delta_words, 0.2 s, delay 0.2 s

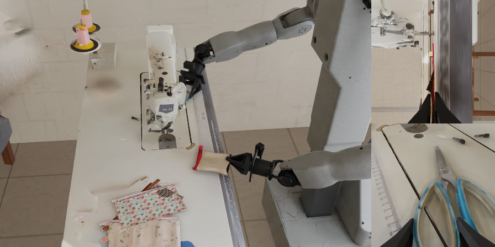R -1 1116 1571, -37 44 -82, -91 0 41, 46. L 154 1122 1183, -94 0 35, 0 100 0, 5. Base. Camera 1129, 0 63 78, 100 0 0

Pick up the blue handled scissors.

R up 3 tipaway 0 close 16 L left 1 up 1 away 1 tipright 1 close 5 B500500500
